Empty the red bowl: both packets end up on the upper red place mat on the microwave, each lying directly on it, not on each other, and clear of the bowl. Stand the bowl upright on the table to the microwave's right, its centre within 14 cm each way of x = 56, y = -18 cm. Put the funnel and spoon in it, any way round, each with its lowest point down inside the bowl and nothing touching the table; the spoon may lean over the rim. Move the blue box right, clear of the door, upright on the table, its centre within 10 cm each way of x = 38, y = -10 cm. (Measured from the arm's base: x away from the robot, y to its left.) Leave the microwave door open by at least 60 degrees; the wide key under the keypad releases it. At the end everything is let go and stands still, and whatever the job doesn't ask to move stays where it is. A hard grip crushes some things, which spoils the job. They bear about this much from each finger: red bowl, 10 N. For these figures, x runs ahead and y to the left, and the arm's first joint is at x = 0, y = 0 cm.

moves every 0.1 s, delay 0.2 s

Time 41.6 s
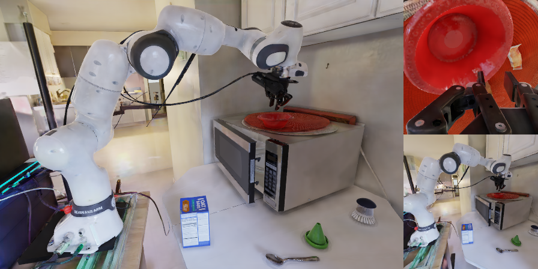C517 R581537474506584554452455575031e464482397

R486493455517526523500
R485503453520523521500
R485511451523521519500
R484519459521514513500
R485523468518508508500
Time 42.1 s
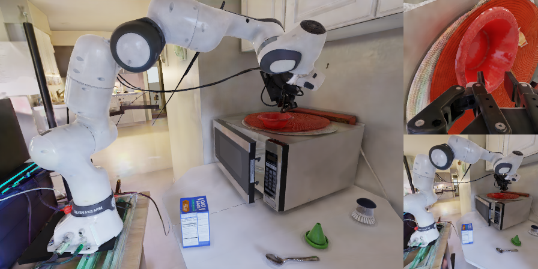C517 R582537455507572569492431572031e460479387

R487514486512502503500
R489504499507500500500
R492495507505499499500
R494491510504499498500
R494490508503499498500
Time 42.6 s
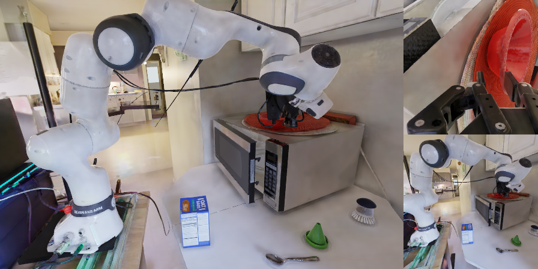C517 R580546443508561579508421561031e458478381

R495491507503499498500
R495493505
R496496503
R497498501
hold
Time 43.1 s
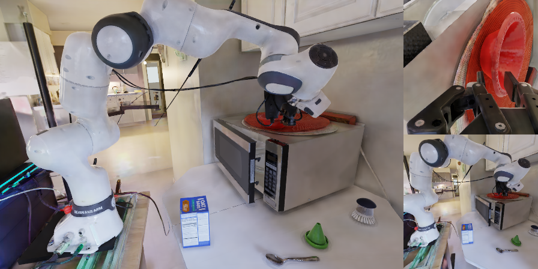C517 R579544445508559580506419559031e457477381

hold
hold
hold
hold
hold
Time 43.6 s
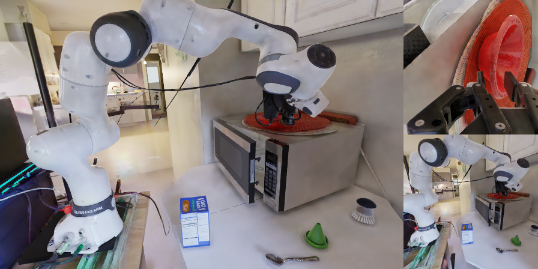C517 R578543445508559581506419558031e457476382

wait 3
R501506508
R502512516
R504517523
R507521527
R509522527
